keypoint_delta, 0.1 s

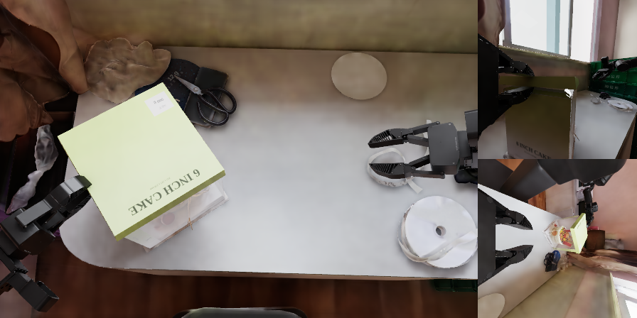R 263 743 242, -89 46 6, 7 0 100, 39. L -282 718 175, 69 11 72, -6 99 -9, 26. Camera 992, 0 95 30, 100 0 0

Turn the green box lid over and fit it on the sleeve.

R500500500500500496501500505 L499505500501472503499524497
